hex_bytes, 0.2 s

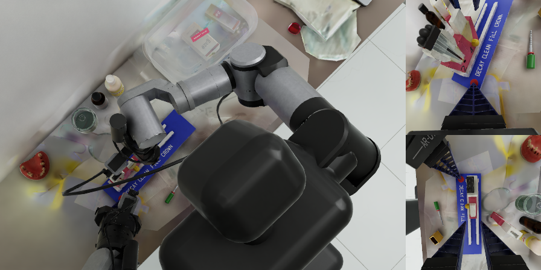R -174 1339 208, -17 97 -19, -74 0 67, 35. L -226 1411 87, -3 74 67, 90 31 -30, 0. Camera 1439, 0 98 19, 100 0 0

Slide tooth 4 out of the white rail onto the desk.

7EB8017F98007F5803A4A800800800800800800FFF
